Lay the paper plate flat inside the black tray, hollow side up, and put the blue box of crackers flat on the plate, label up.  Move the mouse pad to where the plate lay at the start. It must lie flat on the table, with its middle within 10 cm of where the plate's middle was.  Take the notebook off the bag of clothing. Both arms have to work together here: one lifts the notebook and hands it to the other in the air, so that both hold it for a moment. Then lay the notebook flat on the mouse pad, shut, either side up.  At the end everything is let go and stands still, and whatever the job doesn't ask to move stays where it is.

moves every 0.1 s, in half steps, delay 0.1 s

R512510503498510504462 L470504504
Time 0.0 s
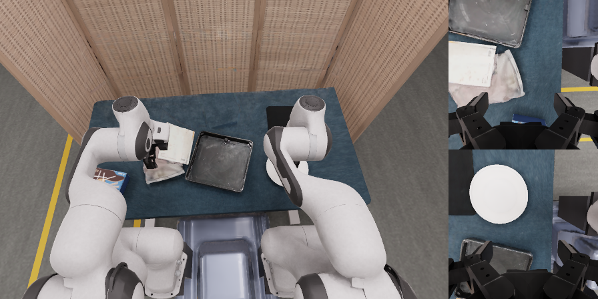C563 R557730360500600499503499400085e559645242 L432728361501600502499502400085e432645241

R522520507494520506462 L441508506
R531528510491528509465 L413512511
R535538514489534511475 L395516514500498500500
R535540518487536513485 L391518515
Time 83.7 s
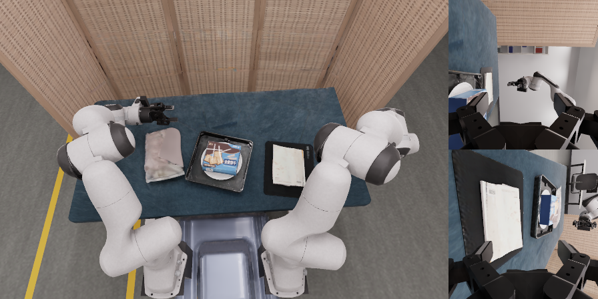C563 R608767380413549507451413504085e585659329 L442749428600500503500400500085e404672340

done
